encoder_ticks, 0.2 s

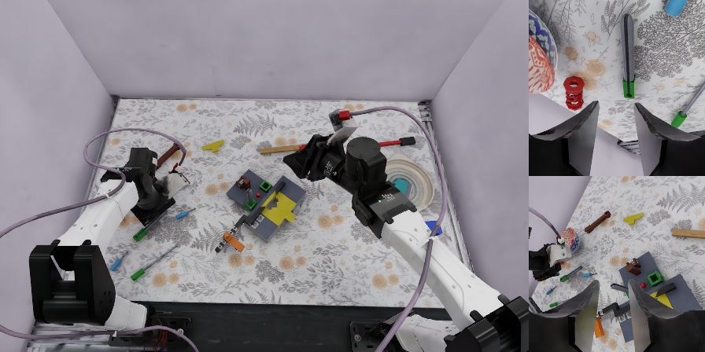R joints 26 82 64 0 -16 30, 371 -47 277, 70 65 -29, 45 -71 -54, 30. L joints 0 94 64 -51 -8 46, 291 356 80, 15 14 -98, -69 -70 -20, 37. Camera -5 10 909, 46 2 -89, 2 -100 0
2348,2980,2782,2048,1867,2389,30,2052,3121,2776,1464,1961,2574,37

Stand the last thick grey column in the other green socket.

2344,2986,2778,2053,1854,2393,29,2101,3155,2793,1417,2005,2596,38
